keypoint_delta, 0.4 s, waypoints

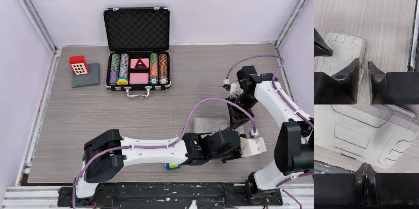R 265 867 396, -21 98 1, 96 21 20, 0. L 257 819 292, 81 53 27, 17 24 -96, 16. Camera 971, -2 87 49, 100 2 0

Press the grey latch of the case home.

R500500499500500500500500500 L486550498463541503467543495
